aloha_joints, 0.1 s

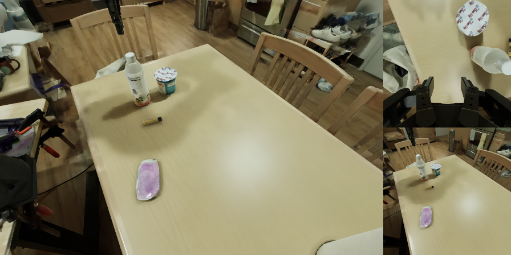R joints -163 -81 99 -109 -90 32, 478 283 252, 0 0 -100, -27 -96 0, 44. Camera 355 -431 530, 31 55 -78, 87 -50 0
[-2.851, -1.412, 1.734, -1.894, -1.571, 0.560, 0.52]

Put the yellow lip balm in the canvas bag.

[-3.072, -1.566, 1.850, -1.856, -1.571, 0.308, 0.52]
